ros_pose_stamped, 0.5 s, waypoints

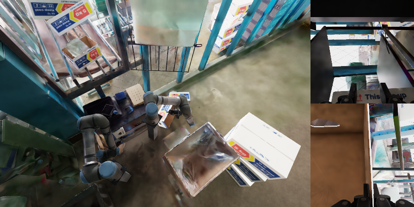R -21 -634 233, 84 40 -35, 38 2 93, 6. L 212 9 414, -7 -99 -8, 0 8 -100, 36. Camera -371 214 2070, 27 -41 -87, -84 -54 0
right_pose: {position: {x: -0.0212, y: -0.6345, z: 0.2332}, orientation: {x: 0.487, y: 0.663, z: 0.501, w: 0.268}}
right_gripper: {position: 0.0065}
left_pose: {position: {x: 0.2121, y: 0.0093, z: 0.4137}, orientation: {x: -0.024, y: -0.736, z: 0.676, w: 0.023}}
left_gripper: {position: 0.0361}

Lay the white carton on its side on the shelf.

right_pose: {position: {x: -0.0369, y: -0.6363, z: 0.2321}, orientation: {x: 0.453, y: 0.623, z: 0.540, w: 0.339}}
right_gripper: {position: 0.0064}
left_gripper: {position: 0.0363}
